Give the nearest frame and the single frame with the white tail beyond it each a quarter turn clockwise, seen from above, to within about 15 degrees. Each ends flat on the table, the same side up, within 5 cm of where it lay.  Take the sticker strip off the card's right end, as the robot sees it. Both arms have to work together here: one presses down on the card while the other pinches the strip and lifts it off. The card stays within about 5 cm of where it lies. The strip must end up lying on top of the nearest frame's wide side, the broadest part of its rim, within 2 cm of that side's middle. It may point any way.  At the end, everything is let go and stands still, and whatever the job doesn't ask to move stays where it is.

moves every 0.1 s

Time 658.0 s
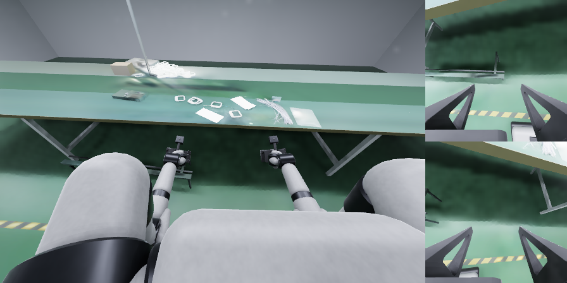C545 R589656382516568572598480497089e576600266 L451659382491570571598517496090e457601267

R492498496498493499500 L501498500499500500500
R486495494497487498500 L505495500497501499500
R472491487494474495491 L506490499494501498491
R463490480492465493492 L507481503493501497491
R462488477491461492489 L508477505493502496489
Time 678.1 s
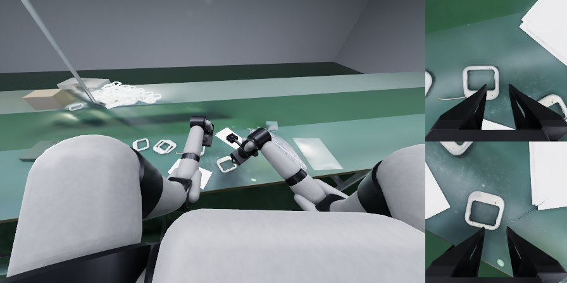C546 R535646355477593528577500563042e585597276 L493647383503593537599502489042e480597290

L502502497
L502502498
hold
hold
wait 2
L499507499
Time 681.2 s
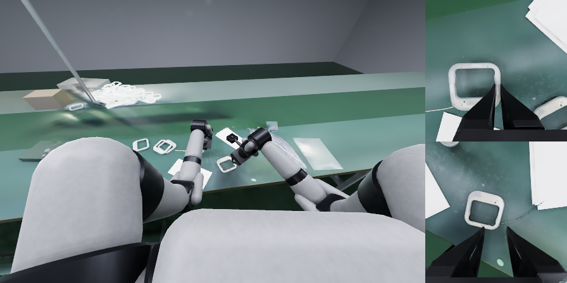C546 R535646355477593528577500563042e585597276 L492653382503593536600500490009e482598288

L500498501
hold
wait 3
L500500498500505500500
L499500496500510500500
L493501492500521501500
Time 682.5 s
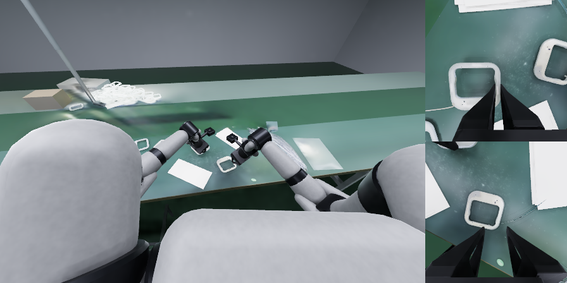C546 R535646355477593528577500563042e586597276 L493652374532592522559499420009e446582290

L471498496501539503500
L472499497501539503500
Re505495503 L477501497500537502500
Re505494504 L480502498500535501500
R502499502 L486507499500524501500
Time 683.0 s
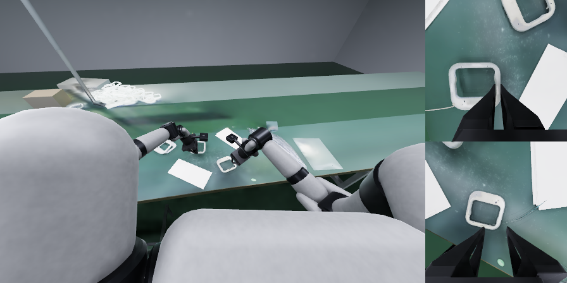C546 R535646355477593528577500564042e587596277 L482653372536593500497501400009e440570292

L493511500499514501500
L501510500499507500500
L503509500
L500508499
L499508498
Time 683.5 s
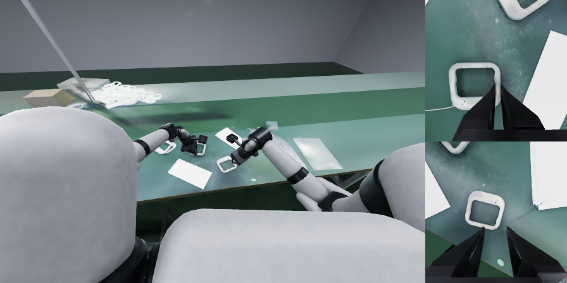C546 R535646355477593528577500564042e587596277 L482656373536593496488501401009e443571294

Re504495503 L499505499500501500522
Re504495503 L499504498500501499522
R502500501 L499504498500500500514
L498505498
L498504497
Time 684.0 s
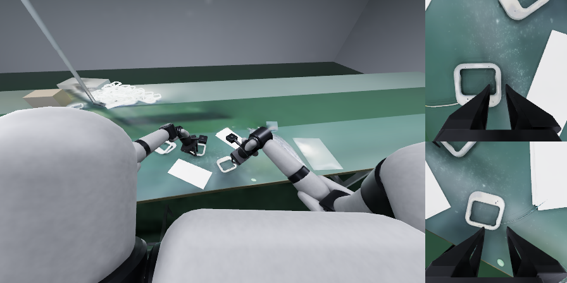C546 R535646355477593528577500564042e588595278 L482656373536593497487502401030e443571294

L499504497
L498503498
L498496499
L499490500
L490483491499500495494
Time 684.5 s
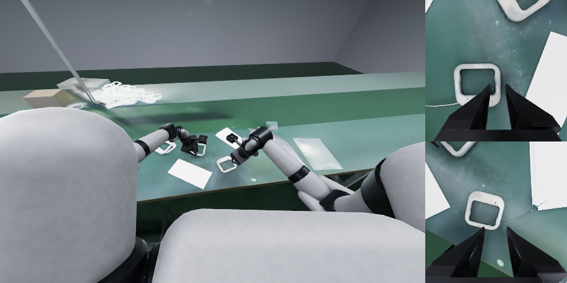C546 R535646355477593528577500564042e587594278 L482654372538592496487501401028e442571293

L481481480498501490494
R491500494499497498500 L465489469497502486486
R482500488497494496500 L457500460496502482489
R466500478494489492500e485488521 L457508454495501481489
R453496474493485490500e473485529 L459509455495501482495
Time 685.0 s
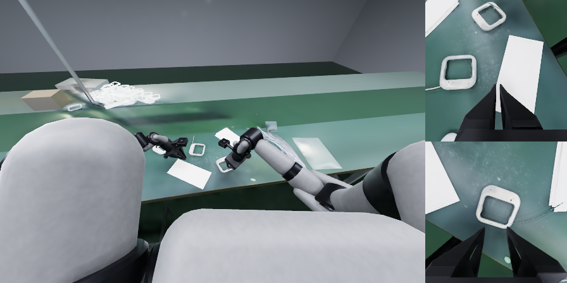C546 R526648347483597518569498572042e583591283 L467649357564576491484502401004e430571282

R445492472492482490500 L474516470496501489494
R445492474493483490500 L487523485498501495500
R446494474493483489500 L502518495500501497500
R446495474493483489500 L509511498
R464506486497489494500 L505506501
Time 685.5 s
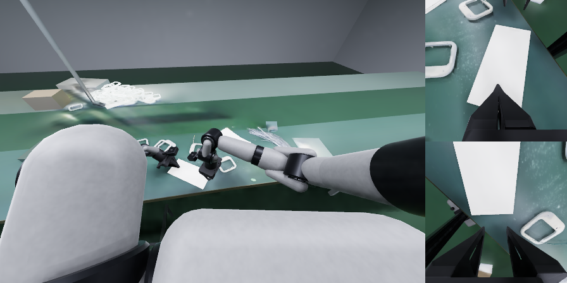C546 R500649332499600500544500590042e564579299 L461657351569571489484501401000e431577281

R481516497500495499500 L500505501
R499519502 L500504500
R501513501 L500504498
R496504502 L500503498
R497500501 L499503498
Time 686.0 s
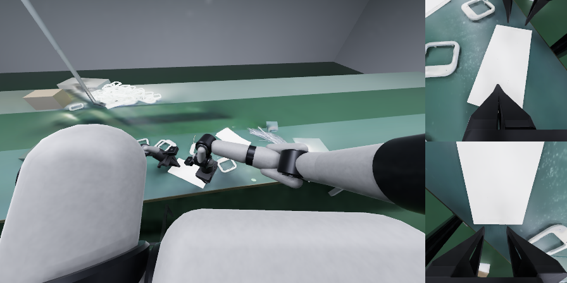C546 R499655332500600500543500590042e559576300 L461657352570571490484502401000e432577281

R496498500 L499502498
R496498500 L499502497
R496498500 L499502498
R496498500 Le502498503
R497499500 L500502499
L499501498
L499501498
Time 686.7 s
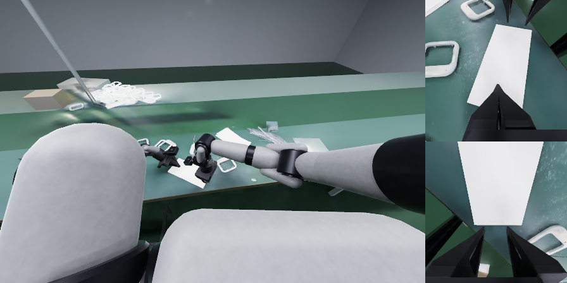C546 R498655333500600500542500591042e559576300 L461658352570571490483502401000e433577282

hold
hold
hold
hold
R499501501
R497503502500501500500
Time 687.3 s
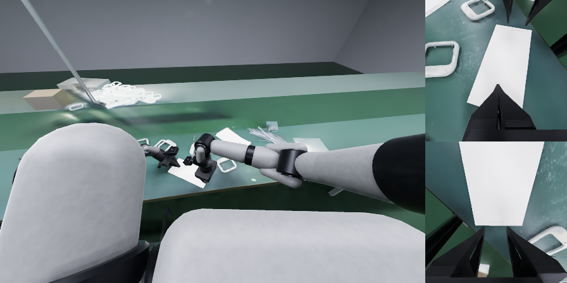C546 R497655333500600500542500591042e559576300 L461658352570571490484502401000e432577282

R497505501
R499507500
R500508499
R501508499
R500506498
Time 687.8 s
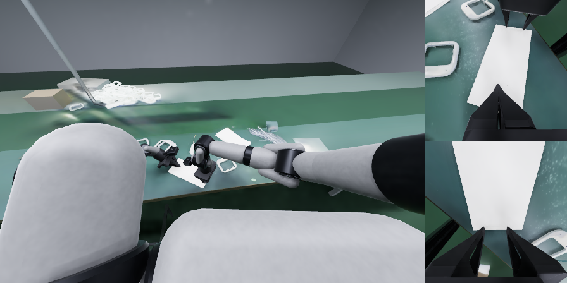C546 R497657333500600501543499590042e557576300 L462658352570571490484502401000e432577282

R500505498e499494502
R501505498e499494503
R504502501
R503502500500501500481
R502502499500500500481
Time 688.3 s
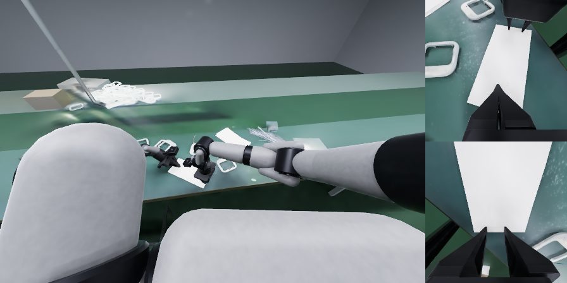C546 R497658333499600501542499591029e557575301 L462658352570571490484502401000e432577282

R502501500500500500491
R503502499
R503502500
R503502499
R502498499
R502496499
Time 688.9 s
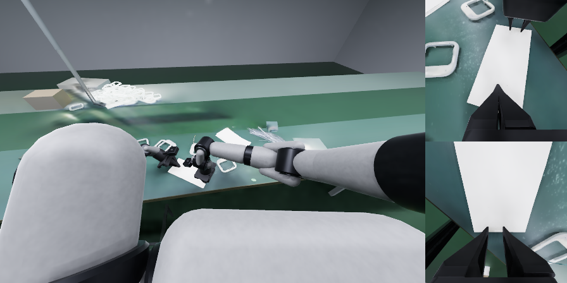C546 R497659332499600501543500590026e557575301 L462658352570571490484502401000e432577282

R502490500
R500484501
R498482502
R499483504e502491505
R500490502e500491504
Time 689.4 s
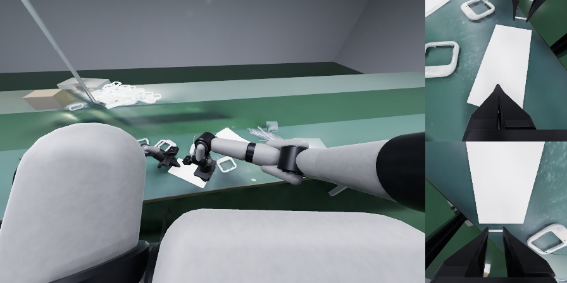C546 R497652332499600500543501591026e559573301 L462658352570571490484502401000e432577282

R501495505
hold
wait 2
R499500500500500500507
R504499508 L500499500
R510499516 L499496500
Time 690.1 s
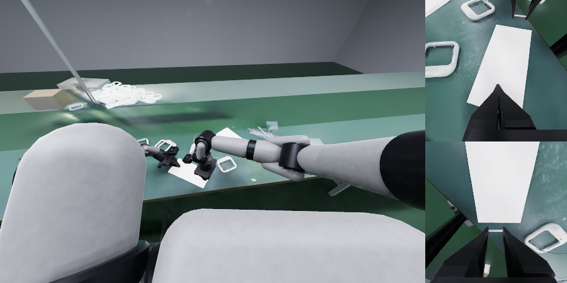C546 R498651333499600499542501591026e559570303 L462657352570571489484502401000e432576282

R524497537 L500490500
R535496550 L499485501
R540495558502501498500 L492477506501500500514
R539496557 L487469510502500500514
R532501548 L482465511503500500538
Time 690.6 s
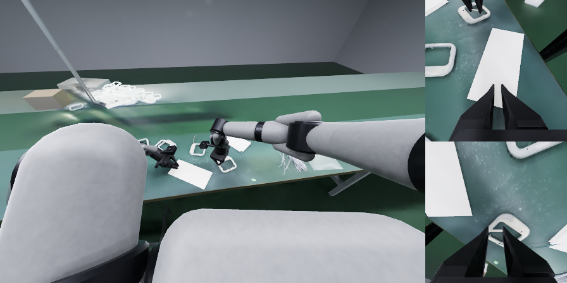C546 R516652357500600499544501590026e559556307 L459652349570570486483498402020e428573280

R523504540 L479461514504500500528
R507505520 L483469511503500500524
R499506505 L489477510503500500512
R494503500 L496484509503500500506
R495501499 L499487509503500500500
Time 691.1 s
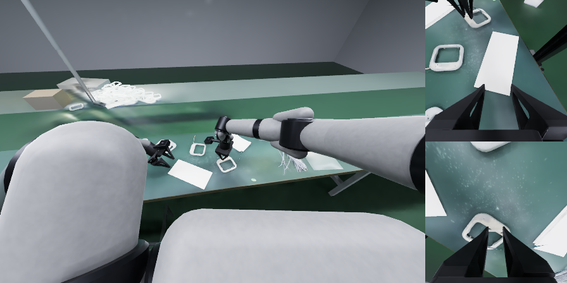C546 R520654364500600500543500590026e555555307 L454645350569571486483498402050e425568279

L499488510503500499500
L499488510503500499500
L500489509503500499500
L501489509503500499500
L500491507
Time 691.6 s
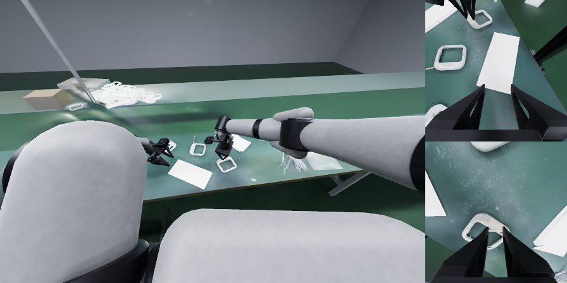C546 R520654365500600501543499590026e555555307 L453644351569571487484499401050e425567279

L501495504
L501498502
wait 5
R500503499
R500505498
R500506498
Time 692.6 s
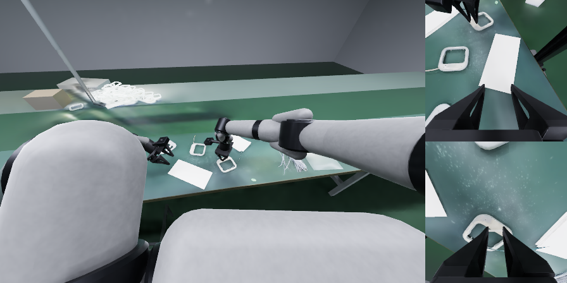C546 R520655363500600500543500590026e555556307 L453643352569571488483500401050e425567279

R500505500
R500503501
R499502501
R499501502501500500514
R500500501501500500507
